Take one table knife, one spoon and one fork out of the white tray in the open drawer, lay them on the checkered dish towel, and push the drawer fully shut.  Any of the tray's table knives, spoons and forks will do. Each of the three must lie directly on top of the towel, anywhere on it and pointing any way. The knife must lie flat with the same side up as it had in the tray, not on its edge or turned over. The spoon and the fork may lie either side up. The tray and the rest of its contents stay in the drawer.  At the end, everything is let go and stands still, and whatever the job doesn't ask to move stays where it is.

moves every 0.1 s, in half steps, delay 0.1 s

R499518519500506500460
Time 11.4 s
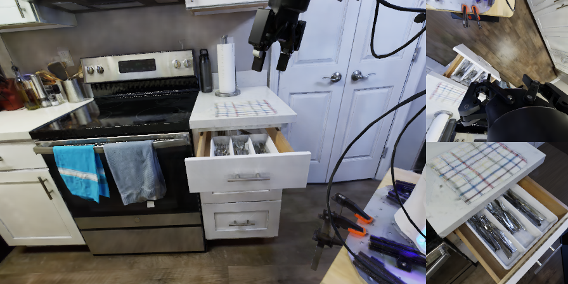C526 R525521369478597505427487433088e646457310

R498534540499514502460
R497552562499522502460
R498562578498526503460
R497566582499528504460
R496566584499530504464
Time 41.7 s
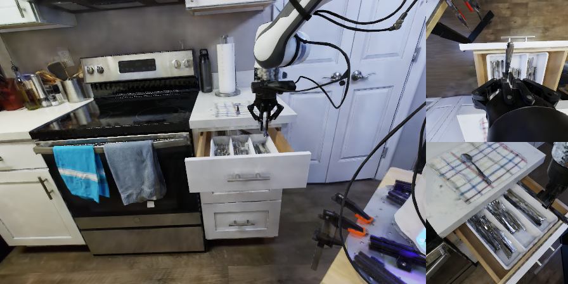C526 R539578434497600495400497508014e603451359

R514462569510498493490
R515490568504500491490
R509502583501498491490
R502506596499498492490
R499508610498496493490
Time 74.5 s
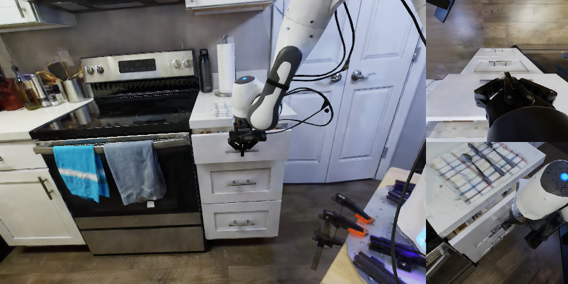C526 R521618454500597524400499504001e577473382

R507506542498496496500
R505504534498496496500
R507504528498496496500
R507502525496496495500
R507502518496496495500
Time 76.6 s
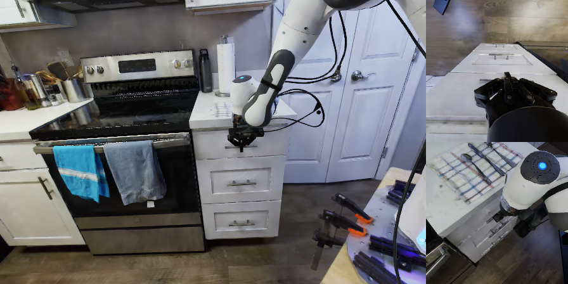C526 R522619464501597524400501502001e577477387

R502498507
R501492481
R500486456
R499448430
R498412404
R501374390502500501540
R508392402500502500540
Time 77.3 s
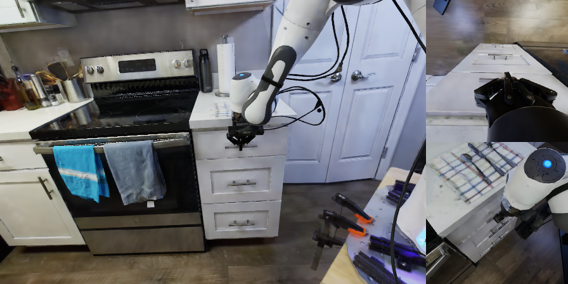C526 R520614462500597524400500501002e579474384

R516382400498504499540
R518398407498504499540
R518406411497504500540
R515438422497504500540
R514466433497504500540
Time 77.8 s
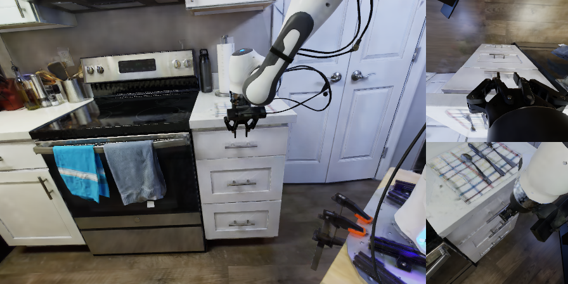C526 R520596454501597526400500501042e586462373

R513490442496502499536
R509502450496502499527
R507504453497502500518
R505502456497502500508
R504500461
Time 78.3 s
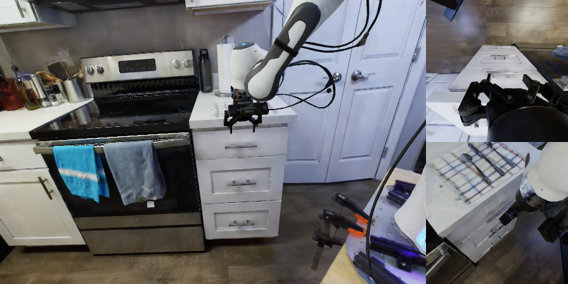C526 R521592450501597525400501502088e589459370

R503496472
R502494487
R502494497
R502498504
R500502507
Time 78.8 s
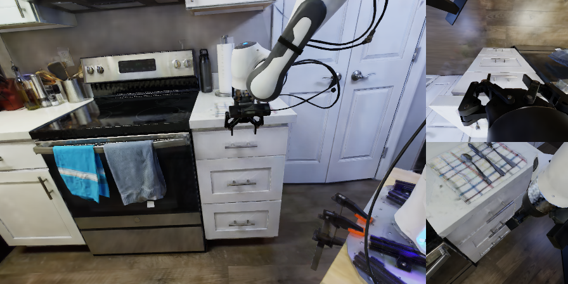C526 R522591445501597524400500503088e590458367

R500504507
R498504506
R496504505
R495504504
R495504504
R495504504
R495504504
R495504504
R496504502
R498504503
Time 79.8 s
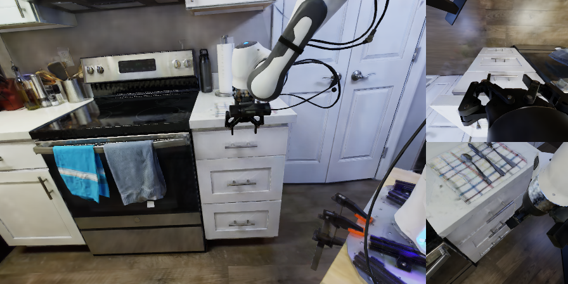C526 R522591445501597524400500503088e590458367

R498502503
R498502503
R498500503
R498498503
R498498503
hold
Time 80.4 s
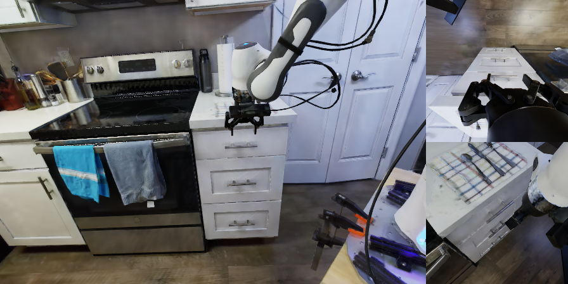C526 R522592446501597524400500503088e590458368

hold
hold
hold
hold
hold
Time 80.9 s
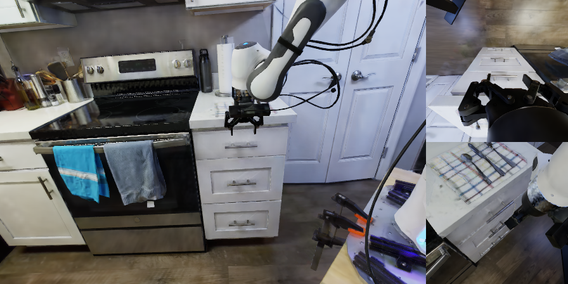C526 R521591446500597524400500503088e590458368

done
